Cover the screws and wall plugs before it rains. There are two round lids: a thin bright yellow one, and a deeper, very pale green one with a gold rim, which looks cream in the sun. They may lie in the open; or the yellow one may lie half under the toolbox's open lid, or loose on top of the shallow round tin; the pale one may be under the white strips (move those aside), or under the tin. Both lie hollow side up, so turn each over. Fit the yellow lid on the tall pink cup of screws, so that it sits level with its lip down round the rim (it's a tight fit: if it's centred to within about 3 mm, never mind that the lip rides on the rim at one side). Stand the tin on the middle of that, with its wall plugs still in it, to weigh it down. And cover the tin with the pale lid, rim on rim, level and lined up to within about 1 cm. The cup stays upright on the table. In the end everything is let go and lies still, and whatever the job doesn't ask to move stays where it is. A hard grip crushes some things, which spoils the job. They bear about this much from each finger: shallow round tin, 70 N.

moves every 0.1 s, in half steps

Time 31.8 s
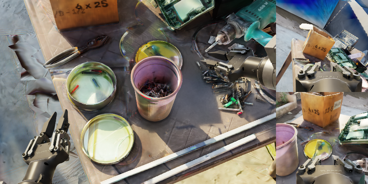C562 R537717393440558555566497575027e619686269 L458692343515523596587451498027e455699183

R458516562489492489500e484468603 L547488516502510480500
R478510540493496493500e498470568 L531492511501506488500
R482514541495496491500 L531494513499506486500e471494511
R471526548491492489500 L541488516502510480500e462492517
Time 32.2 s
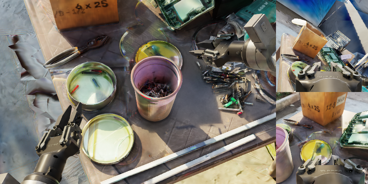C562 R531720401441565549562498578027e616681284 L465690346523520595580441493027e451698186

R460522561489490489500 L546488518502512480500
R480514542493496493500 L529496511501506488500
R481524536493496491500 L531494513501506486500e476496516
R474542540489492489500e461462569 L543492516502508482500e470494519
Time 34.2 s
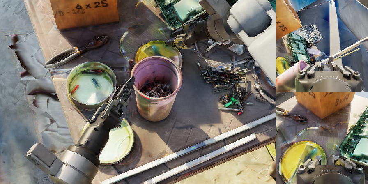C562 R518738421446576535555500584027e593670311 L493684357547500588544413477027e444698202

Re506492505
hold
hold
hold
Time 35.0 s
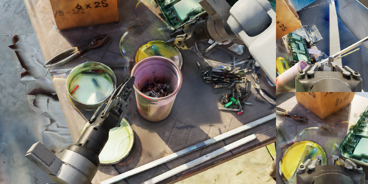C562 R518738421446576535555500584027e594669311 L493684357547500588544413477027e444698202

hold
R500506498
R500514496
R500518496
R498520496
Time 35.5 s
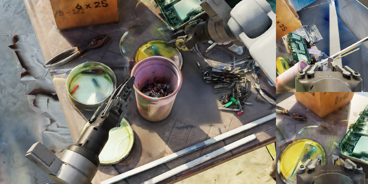C562 R519740421446576536555500584027e594669311 L493684357547500588544413477027e444698202

R496514496
R496510496
R498508498498500498473
R496506498498500498473
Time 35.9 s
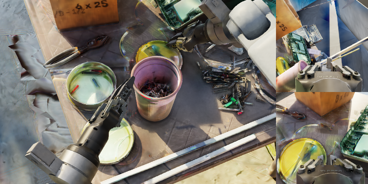C562 R519741421446577535555500584010e593669311 L493684357547500588544413477027e444698202

R496504498500500500483
R498502498
R498476498
R498450500
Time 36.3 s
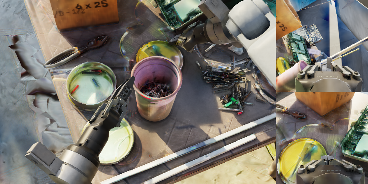C562 R519741420447577535555500584002e594669311 L493684357547500588544413477027e444698202

R497412508
R495388510
R493378511509496511499
R493378511512494519499
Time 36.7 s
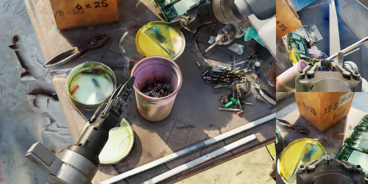C562 R518719422443574536554500584002e600665312 L493684357547500588544413477027e444698202

R500388504512496521499e547484492
R498388502514496521499e545486490
R491392485514496519499
R485396466512496521499
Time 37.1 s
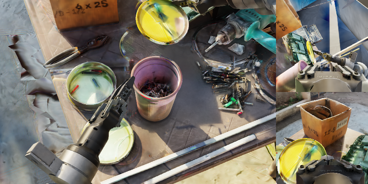C562 R518697421432561541552501585002e608664309 L493684357547500588544413477027e444698202

R478414438514494521499
R474432417514494521499
R470464411510494517499
R473478419511496515499e545518446
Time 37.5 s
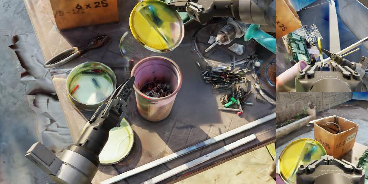C562 R513686407423547543550501587002e616670299 L493684357547500588544413477027e444698202

R478486432509496513499e545508452
R486496453505496507499
R488494461503498506499
R491490467505500507499
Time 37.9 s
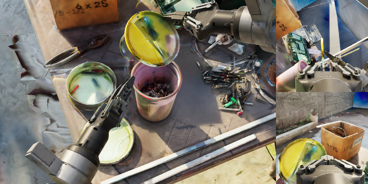C562 R510685397420541544549501587002e622671292 L493684357547500588544413477027e444698202

R489494465505498507499e526492480
R491496471503498506499e527486486
R494500477
R492500479502498502499
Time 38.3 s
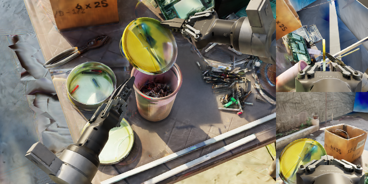C562 R509684392418537544548500588002e626670289 L493684357547500588544413477027e444698202

R494496481
R498496484502500504499
R498494484504500504499e519486494
R495498486e520482496
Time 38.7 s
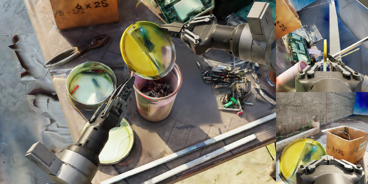C562 R508684390418535545548500588002e628670287 L493684357547500588544413477027e444698202

R497500490
R497496494
R500496498
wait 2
L505502507
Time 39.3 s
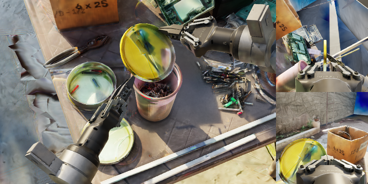C562 R508684388417535544547500588002e629668287 L493684357547500588544413477027e444698202

L509502511
L511502513
L509502513
L509502513
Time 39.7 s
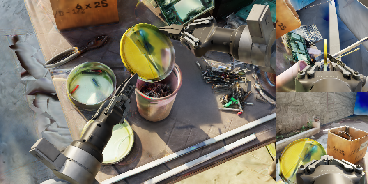C562 R508683388417535544547500588002e629668287 L495685360547500588544413477027e445699204

L509500513
L505500509e491496511
L502500504500500502474e489496507
L500502502500500502474
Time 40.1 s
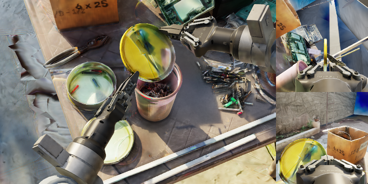C562 R508683388417535544547500588002e629668287 L496685361547500588544413477012e444698206

L500502502500500500484
L500500502500500500495
L500500502500500500495
L500500502500500500495
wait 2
R498500500500498500518
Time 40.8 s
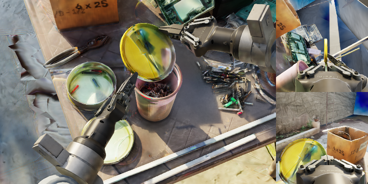C562 R508683388417535544547500588003e629668287 L496685361547500588544413477006e444698206

R498500500500498500518
R504490498500500500515
R511484495500500500505
R531474509e526468502
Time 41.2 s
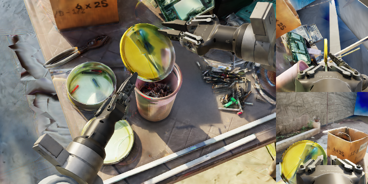C562 R509681388417534544547500588018e630667287 L496685361547500588544413477006e444698207

R550470523e532458505
R542480524
R546502506500502500508 L500498500519500536495
R557516487498500498508 L500498500537500572495
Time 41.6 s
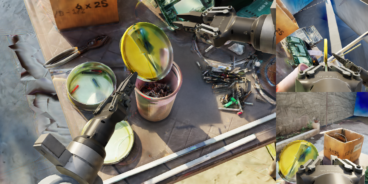C562 R519679390417534544547500588022e636661286 L496685362546501589559425470006e441697207

R551518489498500496506 L502498496529500555495
R540520480 L504498496529502553495
R541532466498500498500 L504500496539502572495
R535532471 L500500498531500557495
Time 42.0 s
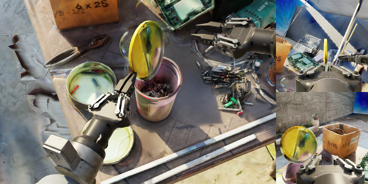C562 R528684386418537544547500588026e643655280 L496684362546500589584468456006e432692209

R529532469 L504502498529502557495
R532538461498498498500 L502502498537502574495
R527538466 L498500500529500555495e475484508
R519534464 L502502498529500555495e481486506
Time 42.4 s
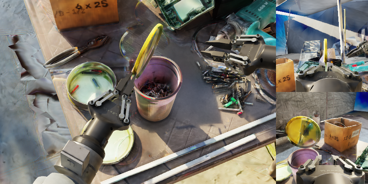C562 R533690380418538544547500588026e648651274 L496684362547500589587517454006e425688211

R520540456498500498500 L504502498539500572495
R518540461 L500500498529500555495
R512538461 L500502498529502555495
R510542457 L500502498539502574495
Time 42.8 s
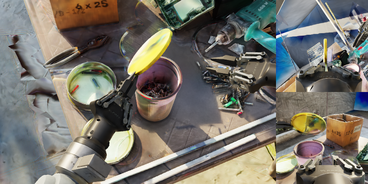C562 R537698372419539544547500588026e651648269 L496684361547500588567565465006e420684214

R508542461498500498500 L498500500529500555495
R500540462498500496500 L500502500529500555495
R494542457 L500504498537500574495
R494538461 L498502498529500557495e485486507
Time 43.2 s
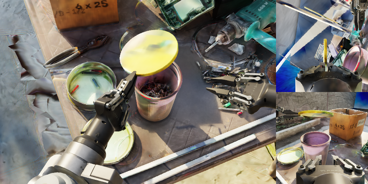C562 R537706364420541544547499588026e652647265 L496685361547500588529594485006e416679216

R479540462496498498500 L509516495517500532495e500500500
R469540463 L517532490514500525495
R469534465 L517534490508502519495
R486516483 L513538491508500521495
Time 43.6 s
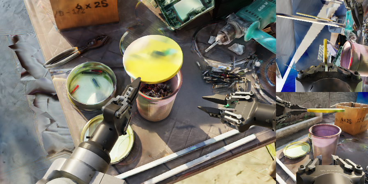C562 R533713358420542542547500588026e651651264 L499689360547500588511599495006e416679217

L513538493512500525495
L513534493508500517495
L504528496503500506495
L504526498
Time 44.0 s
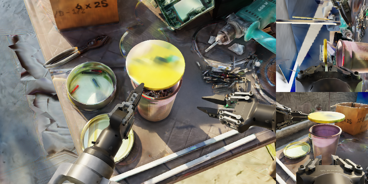C562 R532713358420542542547500588026e651651263 L500694359547499588501600500006e417680217

L504530496
L504524496
L504522496
L504522496
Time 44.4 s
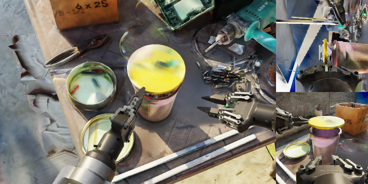C562 R532713358420542543547500588026e651651263 L501698359547499588501600500006e418681217

L505522494500500502495
L503522494
L502514496
L502508498
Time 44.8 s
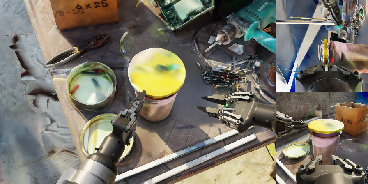C562 R532713358420542543547500588026e651651263 L501701359547500588500600500006e418681217

L502504498
L502504498
L500506498
L500506498
L500504498
hold
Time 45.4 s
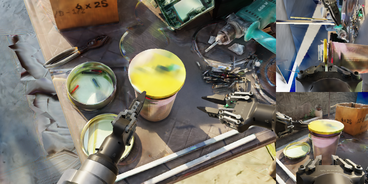C562 R532713358420542543547500588026e651651263 L501701359547500588500600500006e418682217

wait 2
L500504500
L500508500
L500510500
L500510500
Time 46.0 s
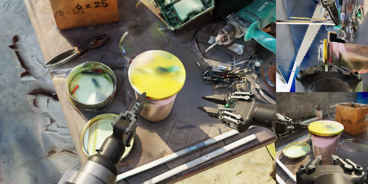C562 R532713358420542543547500588026e651651263 L501702358547500588500600500006e419682217

L500506500
L500504500
L500502500500500500514
L500502500500500500512
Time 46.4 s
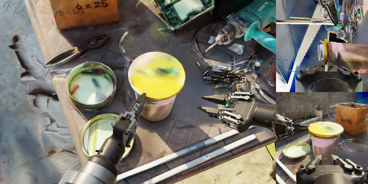C562 R532713358420542543547500588026e651651263 L501703358547500588500600500011e419682217

L500502500500500500509
hold
L498504496
L497504492
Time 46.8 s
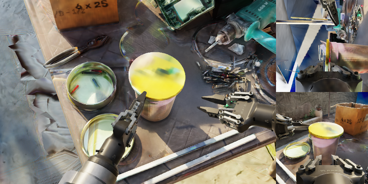C562 R532713358420542543547500588026e651651263 L501703358547499588500600500016e419682217

L491504485
L488502481
L483498470
L481492462
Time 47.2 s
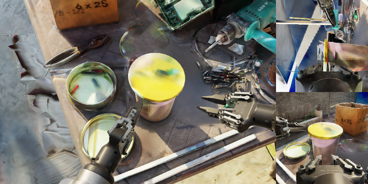C562 R532713358420542543547500588026e651651263 L499704353547501588500600499016e417681213

L466496473493494487510
L457496488484486474510
L453498506483484472507
L455502514483484472500
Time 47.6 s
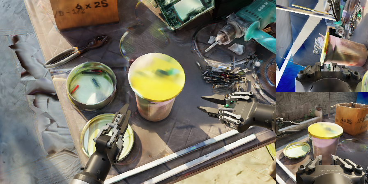C562 R532713358420542543547500588026e651651263 L490706352539504592517598489025e416680207

L456504524481482472500
L459504528481482470500
L465502533483484470500
L461506534483484472500
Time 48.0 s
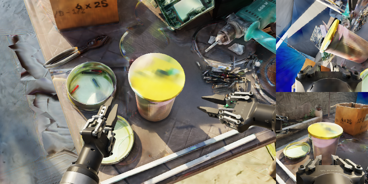C562 R532713358420542543547500588026e651651263 L483708357530511595539590478025e419683207

L460510536481482472500
L460508536481482472500
L464508537481482472500
L460508536481482472500e529522515
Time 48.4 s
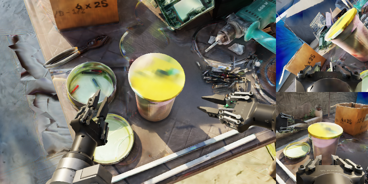C562 R532713358420542543547500588026e651652263 L476711364521520596559576471025e423686210

R483504484494510497500 L462506539483482472500
R467508469490518497500 L458508538481482470500
R445506445486520499500 L465510533482484474500
R443508442486522499500 L465502533486486479500
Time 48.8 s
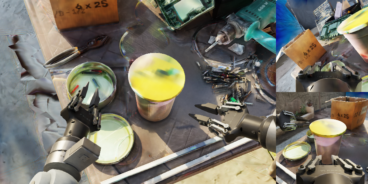C562 R526715352428547550559504581026e649657260 L470713371516530594575558469025e428689214

R445504447488518501500 L473504526488488483500
R445506447488520499500 L469504527488488483500
R447506449486524497500 L471506527488488479500
R443502446488518501500 L471504527490488481500
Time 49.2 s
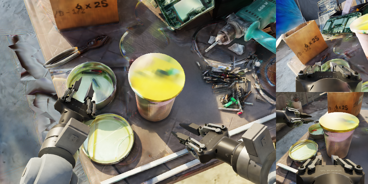C562 R516718342437554557571509570026e641670254 L465715376513537592585544470025e431691219

R442502456488520501500 L472508525488488483500
R441512460486524497500 L471510527486486481500
R439508462488520499500e430564499 L472506525488488483500
R441514490488520499500e422558523 L474512524486488481500
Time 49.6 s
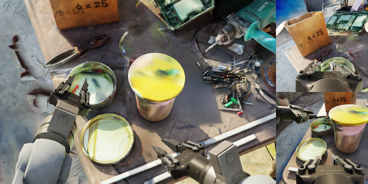C562 R506720336448560561582514556026e626685250 L461718380511544589592529474025e435692224

R440522518488524497500 L470516525484486478500
R446522521488520499500 L474512524488488483500
R461528532488520499500e420536535 L474514522490488483500
R475534550488522497500e429524550 L476518520488488481500
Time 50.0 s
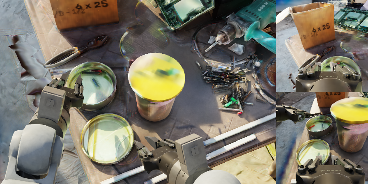C562 R497725341459566563590517541026e608696254 L457722384511551585597514479025e438692230

R475530554488520495500 L476518520488488483500e497488532
R485520531492512497500 L483508514493492491500e484484521
R492522521496506498500e492494541 L483512510496496496500
R496530522498506498500e509486553 L485518511496496496500
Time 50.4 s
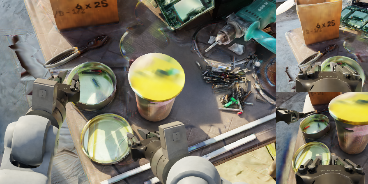C562 R493729347464569563593518533026e599698261 L455725387511555583598506483025e437690234

R496528524 L483520510494496495500
R497526516498502498500 L487512511496496496500e485486515
R499522514496504498500e503488536 L485508509e479484512
R495516512e506486545 L485508507498498500500
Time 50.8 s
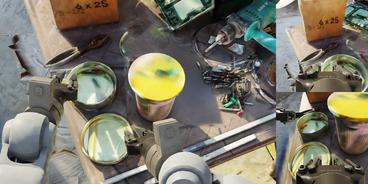C562 R491733350466570563594518530026e599696268 L453728388512556582599502484025e436688236

R499512514 L489508507498498498500
R499516510 L491506507498496498500
R499516510498502498500 L493506507e483486508
R499512510e503488528 L491502507498498498500e477482510
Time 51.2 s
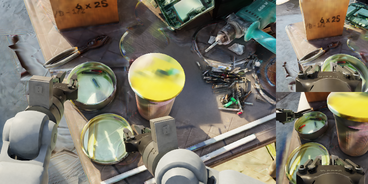C562 R490736352467571562594518529026e599695272 L453730389512557581599500486025e435687238

R500508504e508488527 L486502503
R506504505 L492500501
R504504500
R504504502 L496498500
R504502502 L496498500
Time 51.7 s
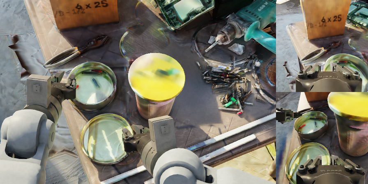C562 R490736353468571563594517529026e599694275 L452730390511558581599500486025e433686238

R504502500 L496498502
hold
hold
hold
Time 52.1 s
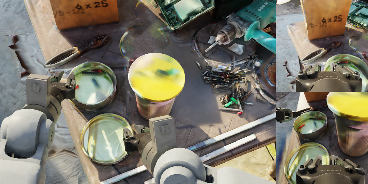C562 R491736353468571563594517529026e599694275 L452730390511558581599500486025e433686238

hold
R504508500 L496512502
R506518503 L494522501
R506522503 L498528500
R504522500 L502526500
